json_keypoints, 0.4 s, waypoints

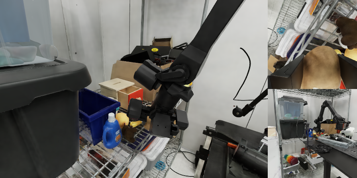R 447 -9 75, 40 -21 -89, 78 58 22, 36. Camera 256 324 357, 59 -72 -37, -77 -64 2
{"arm": {"points": [398.3, 16.3, 181.7, 424.8, -25.4, 68.8, 468.9, 7.5, 81.1]}}

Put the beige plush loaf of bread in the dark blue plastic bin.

{"arm": {"points": [408.7, 7.2, 238.0, 439.1, -30.4, 125.4, 478.0, -2.3, 137.4]}}
